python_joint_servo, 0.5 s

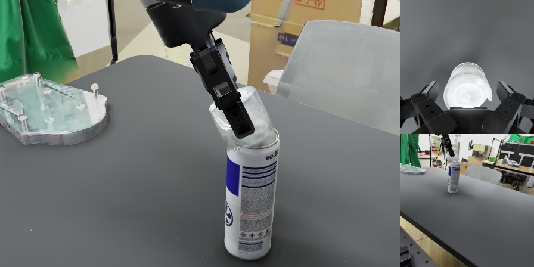R joints -168 -82 122 -138 -117 52, 474 118 189, 21 -43 -88, -69 -71 18, 85. Camera 53 -225 484, 62 60 -51, 69 -72 0
arm.servo_j([-2.939, -1.423, 2.130, -2.413, -2.050, 0.900])
arm.gripper.move(0.085)

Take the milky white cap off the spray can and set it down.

arm.servo_j([-2.942, -1.421, 2.128, -2.412, -2.050, 0.897])
arm.gripper.move(0.045)
